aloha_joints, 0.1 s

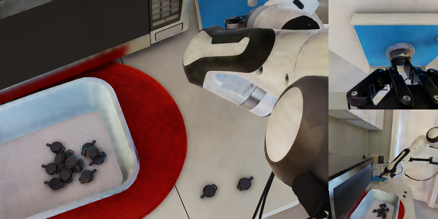R joints -34 71 18 -84 9 196 -33, 760 -292 60, 66 -15 -74, 22 97 0, 22. Camera 162 90 954, 45 -14 -88, -31 -95 0
[-0.589, 1.243, 0.310, -1.458, 0.159, 3.414, -0.568, 0.25]

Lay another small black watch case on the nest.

[-0.579, 1.245, 0.305, -1.450, 0.154, 3.422, -0.553, 0.13]
